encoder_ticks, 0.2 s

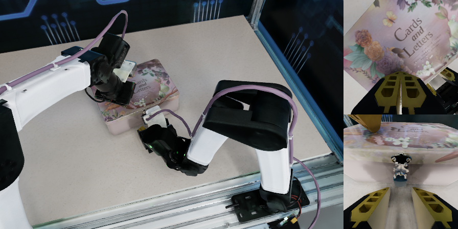R joints 56 112 32 47 36 20, 301 -34 18, 86 23 -46, 27 -96 3, 42. L joints -37 113 91 -47 -1 -7, 365 31 98, 28 -18 -94, -50 -86 2, 0. Camera -103 -8 702, 53 -13 -84, -23 -97 0
2683,3327,2406,2581,2462,2271,42,1625,3339,3082,1513,2037,1964,0

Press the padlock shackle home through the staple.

2684,3320,2411,2599,2462,2272,42,1625,3340,3082,1490,2032,1963,0
